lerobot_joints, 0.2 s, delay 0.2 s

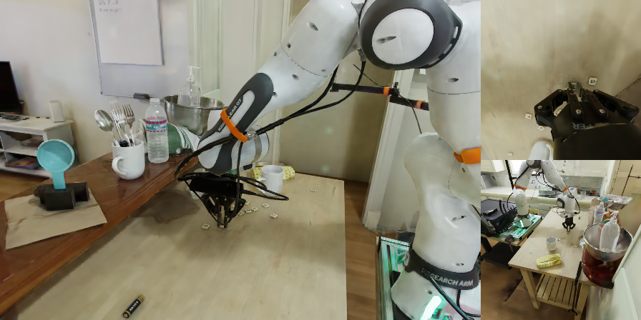R joints 44 27 -45 -129 32 144 57, 532 -25 22, -1 -1 -100, 99 14 -1, 17. Camera 209 639 517, 36 -86 -37, -92 -40 4
{"j1.pos": 43.5, "j2.pos": 26.8, "j3.pos": -44.5, "j4.pos": -129.0, "j5.pos": 31.8, "j6.pos": 144.5, "j7.pos": 56.5, "grip.pos": 19}

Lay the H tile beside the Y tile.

{"j1.pos": 43.3, "j2.pos": 27.2, "j3.pos": -44.1, "j4.pos": -129.3, "j5.pos": 33.9, "j6.pos": 145.4, "j7.pos": 57.4, "grip.pos": 8}
